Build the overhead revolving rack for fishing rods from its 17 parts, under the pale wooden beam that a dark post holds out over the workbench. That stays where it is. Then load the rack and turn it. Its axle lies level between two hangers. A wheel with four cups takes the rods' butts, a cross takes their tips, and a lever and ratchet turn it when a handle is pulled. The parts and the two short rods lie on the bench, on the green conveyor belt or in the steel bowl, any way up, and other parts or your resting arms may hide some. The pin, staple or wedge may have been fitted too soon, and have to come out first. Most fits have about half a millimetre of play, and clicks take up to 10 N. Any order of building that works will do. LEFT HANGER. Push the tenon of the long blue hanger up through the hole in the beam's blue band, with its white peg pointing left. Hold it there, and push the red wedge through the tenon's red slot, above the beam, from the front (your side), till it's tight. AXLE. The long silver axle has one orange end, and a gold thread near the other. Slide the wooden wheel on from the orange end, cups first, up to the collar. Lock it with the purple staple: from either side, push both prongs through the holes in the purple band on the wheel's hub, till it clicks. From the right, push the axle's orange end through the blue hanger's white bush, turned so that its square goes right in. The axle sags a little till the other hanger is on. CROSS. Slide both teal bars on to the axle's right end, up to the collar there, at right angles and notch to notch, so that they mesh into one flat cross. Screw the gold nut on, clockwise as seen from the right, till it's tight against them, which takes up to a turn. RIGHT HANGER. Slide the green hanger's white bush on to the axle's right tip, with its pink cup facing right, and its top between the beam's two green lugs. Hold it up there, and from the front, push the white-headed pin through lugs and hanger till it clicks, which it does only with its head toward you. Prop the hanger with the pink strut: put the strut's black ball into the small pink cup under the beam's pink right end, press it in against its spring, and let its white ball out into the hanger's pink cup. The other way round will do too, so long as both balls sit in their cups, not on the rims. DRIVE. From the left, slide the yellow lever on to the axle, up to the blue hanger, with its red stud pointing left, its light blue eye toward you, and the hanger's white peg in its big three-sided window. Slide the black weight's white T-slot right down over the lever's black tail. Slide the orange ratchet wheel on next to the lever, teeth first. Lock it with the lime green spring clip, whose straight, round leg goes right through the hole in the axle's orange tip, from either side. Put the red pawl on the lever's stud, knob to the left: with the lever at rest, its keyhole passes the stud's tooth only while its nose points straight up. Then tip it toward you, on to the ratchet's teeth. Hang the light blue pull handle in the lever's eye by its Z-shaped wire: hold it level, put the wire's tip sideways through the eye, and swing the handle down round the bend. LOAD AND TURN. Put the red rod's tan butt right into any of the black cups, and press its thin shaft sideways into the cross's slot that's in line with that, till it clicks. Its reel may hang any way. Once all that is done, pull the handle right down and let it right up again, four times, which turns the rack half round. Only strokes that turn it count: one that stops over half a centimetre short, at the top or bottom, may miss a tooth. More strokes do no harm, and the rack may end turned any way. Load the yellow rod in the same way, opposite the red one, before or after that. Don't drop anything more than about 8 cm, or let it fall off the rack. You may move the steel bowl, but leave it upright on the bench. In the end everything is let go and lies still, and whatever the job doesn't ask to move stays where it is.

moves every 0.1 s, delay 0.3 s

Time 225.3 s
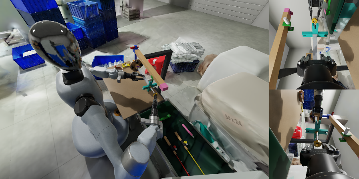C549 R543677384516493599493400494034e496618258 L525675435599502486498600502040e366685476

L500499498500501500483
L500499498500501500483
L500499499500500500483
L499498498499500501490
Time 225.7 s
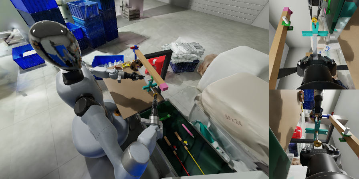C549 R543677384516493599493400494034e496618258 L526675435599503487498600502018e366686476

L498497498498501503490
L498496498497501503490
L498496498497501503490
L498495499497501503490
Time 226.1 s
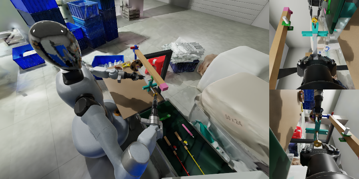C549 R543677384516493599493400494034e496618258 L526675435599504486496600501018e367685476

L498495499497501503490
L499496500
L500497501
hold
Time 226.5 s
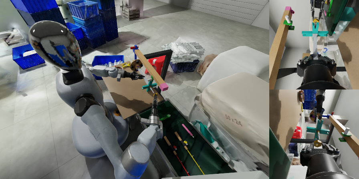C549 R543677384516493599493400494034e496618258 L525674434598508485491600497018e367685477

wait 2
R497497501
R494495501498501500490
R493492502498502500490
R493489502499502500490
